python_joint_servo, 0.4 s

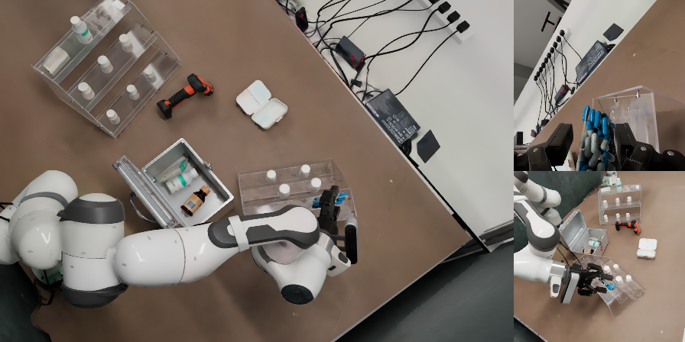R joints -73 39 39 -96 45 138 -40, 664 -374 212, 71 40 -58, -26 -61 -74, 46. Camera 299 -515 1493, 18 25 -95, 82 -58 0
arm.servo_j([-1.281, 0.673, 0.673, -1.682, 0.789, 2.401, -0.691])
arm.gripper.move(0.046)

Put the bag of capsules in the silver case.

arm.servo_j([-1.226, 0.596, 0.613, -1.741, 0.725, 2.463, -0.640])
arm.gripper.move(0.003)
